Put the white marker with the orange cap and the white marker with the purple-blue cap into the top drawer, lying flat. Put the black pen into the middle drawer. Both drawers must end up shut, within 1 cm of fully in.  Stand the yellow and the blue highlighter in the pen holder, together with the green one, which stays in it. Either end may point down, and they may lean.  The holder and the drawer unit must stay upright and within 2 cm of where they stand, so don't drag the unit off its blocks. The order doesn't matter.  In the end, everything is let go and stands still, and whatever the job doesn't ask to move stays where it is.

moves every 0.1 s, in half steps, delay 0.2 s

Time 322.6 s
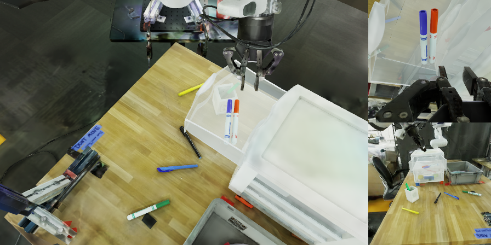C563 R538640347511587452596479482009e496550484

R408516520503510472500
R415522522504508473500
R421526523504508473500
R419528521504508473500
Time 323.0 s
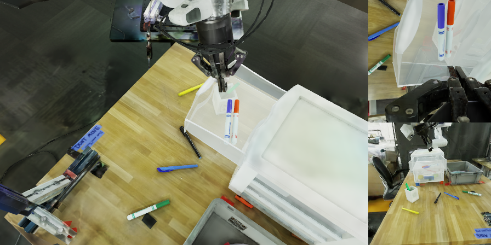C563 R524641346524585453590462477000e493549486

R418540520504508473500
R423550519507506471500
R430556518508504468500
R442568514510504464500
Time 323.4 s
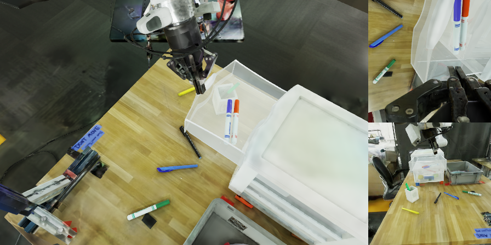C563 R509646347535580451580448471000e488549485

R451574509509504460500
R467566504508502463500
R488564492506502457500
R505560481506504449500
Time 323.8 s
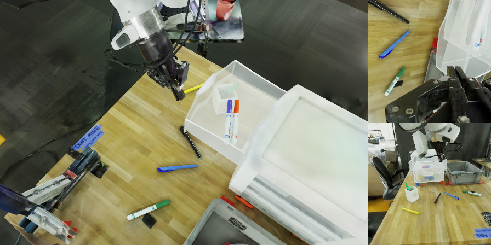C563 R499656349544576452571438466000e479553482

R529542469504504451500
R546526461502504455500
R557506456499500467500
R562492456499498480500
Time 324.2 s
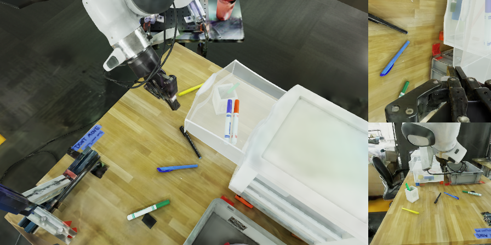C563 R500666346556567452555426462000e468560476

R563484454499498486500
R566484452496498488500
R571488445492500483500
R578492440487502477500
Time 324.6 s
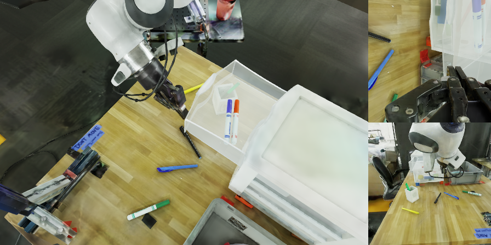C563 R508666340563561452549421464000e463566470

R567494446487502477500
R570496441484500474500
R572494437483500473500
R563492441483500475500
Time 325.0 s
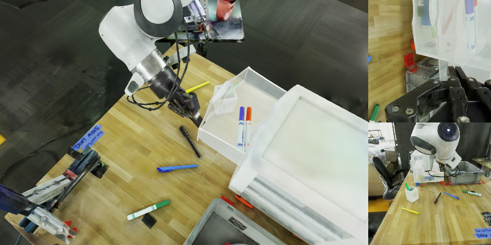C563 R519666333568552448541414469000e459574464

R568492438482500474500
R571490435482502474500
R565488440483502475500
R559486442484502477500
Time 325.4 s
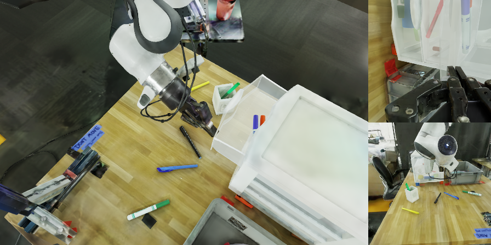C563 R527667327572541445533409475000e455584458

R553486447485502478500
R544482452488502482500
R537482457489502483500
R528480465490502488500
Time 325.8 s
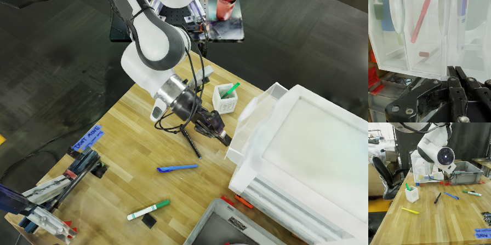C563 R536668320576530442524405482000e453596453

R523478468494502492500
R519478472495502494500
R518476475
R518476475
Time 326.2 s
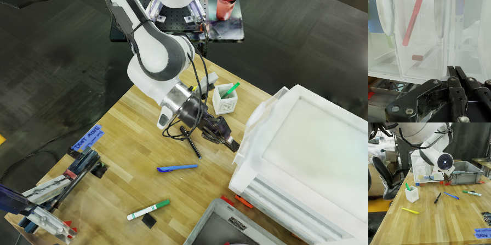C563 R539669317577526442520403484000e454601450

R520476477
R518476478
R513478482
R509478485
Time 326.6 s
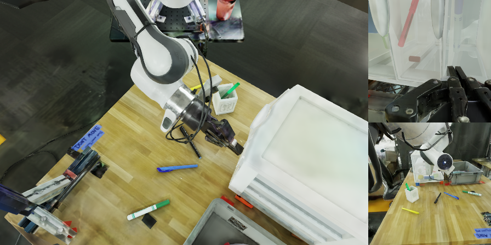C563 R541668315577525441520403485000e455602449

R504480489
R502480490
R501480492
R502482493
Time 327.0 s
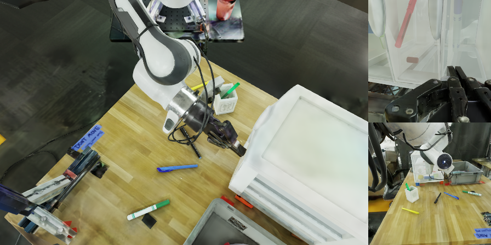C563 R542668315577525441520403485000e456602448

R502486496
R503490497
R503494500
R504496502
